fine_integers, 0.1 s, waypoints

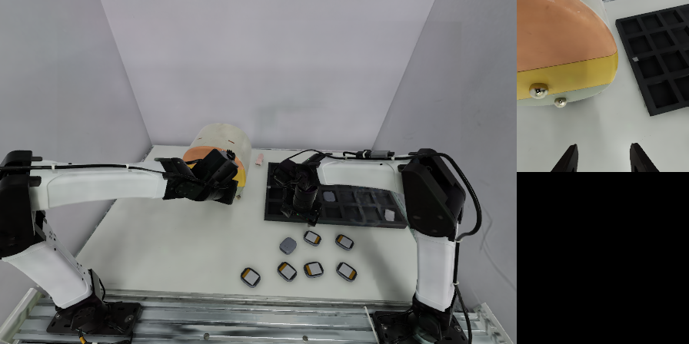R 286 -131 71, 14 -4 -99, 49 87 4, 66. L 310 103 179, 70 -18 -69, -28 -96 -4, 47. Camera -174 2 672, 75 1 -66, 2 -100 2
28622,-13076,7137,7598,28947,-31,6614,30999,10293,17946,27891,-4276,11925,4673

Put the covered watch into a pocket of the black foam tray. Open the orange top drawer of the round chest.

26490,-11984,6140,9112,28397,-810,6650,32360,13225,21146,27363,-3688,12692,4606
